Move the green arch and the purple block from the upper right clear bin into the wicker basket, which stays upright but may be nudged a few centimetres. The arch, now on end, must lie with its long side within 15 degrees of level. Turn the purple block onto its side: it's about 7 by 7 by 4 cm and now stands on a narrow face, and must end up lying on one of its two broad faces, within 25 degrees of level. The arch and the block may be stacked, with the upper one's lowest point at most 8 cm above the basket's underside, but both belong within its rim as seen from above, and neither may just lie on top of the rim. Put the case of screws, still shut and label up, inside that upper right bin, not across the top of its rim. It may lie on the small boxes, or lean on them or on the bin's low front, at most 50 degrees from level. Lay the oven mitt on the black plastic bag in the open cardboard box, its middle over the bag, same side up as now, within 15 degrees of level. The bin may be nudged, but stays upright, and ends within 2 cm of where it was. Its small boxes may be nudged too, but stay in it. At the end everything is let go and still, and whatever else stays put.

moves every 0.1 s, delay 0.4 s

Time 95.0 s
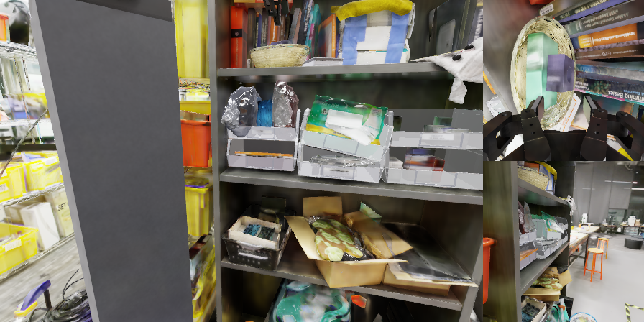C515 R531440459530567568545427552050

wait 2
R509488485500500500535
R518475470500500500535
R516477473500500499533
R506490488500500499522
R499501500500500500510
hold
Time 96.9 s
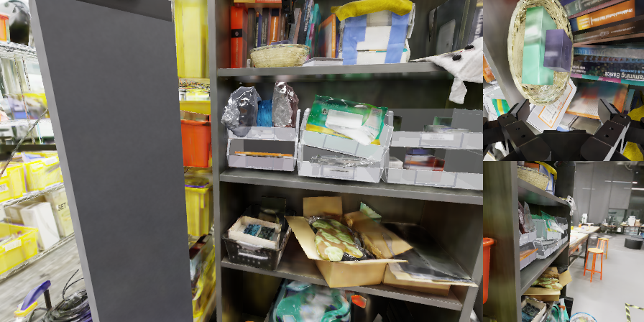C515 R545443451528562574538423551084

R516547479509492489500
R510540480507494491500
R505531483506496493500
R502519489504498495500
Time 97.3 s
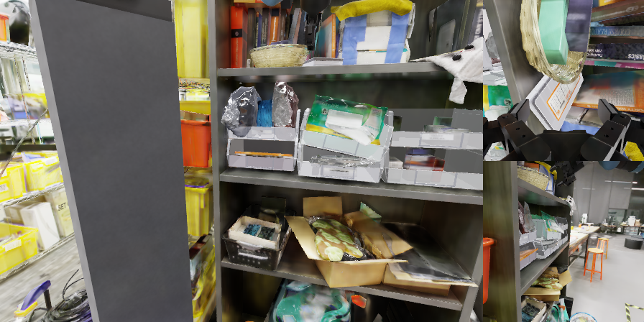C515 R557461446525549583523413544084

R500509496502499497500
R501502499
hold
hold
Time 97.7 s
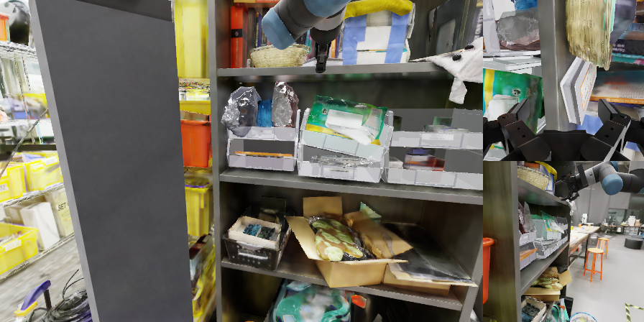C515 R559474440525540588512408538084

hold
hold
R504504511
R512510537499500500500
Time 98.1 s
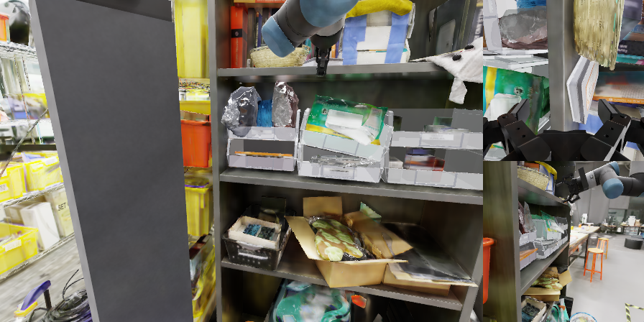C515 R559474440525539589510408538084

R518515562
R515512560
R506506534
R501501510
R499501500
hold
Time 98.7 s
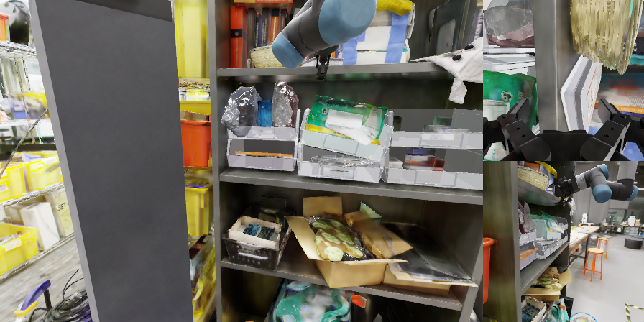C515 R564478457525540588510408539084

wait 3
R500502500
R500504500
R500506501
R500506501
R500505499
R501505497499500501500
